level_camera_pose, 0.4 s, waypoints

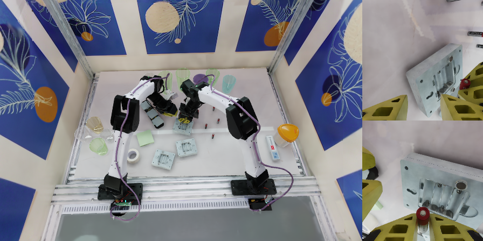R -3 905 544, -40 90 -14, 91 38 -15, 9. L -52 913 587, 61 76 -25, 66 -65 -38, 29. Camera 971, -1 86 52, 100 1 0
R499726386460590486591538485009 L487728397561576475566435462029

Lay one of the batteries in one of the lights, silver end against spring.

R499727385458589482591539484000 L487728397561576475566435462030
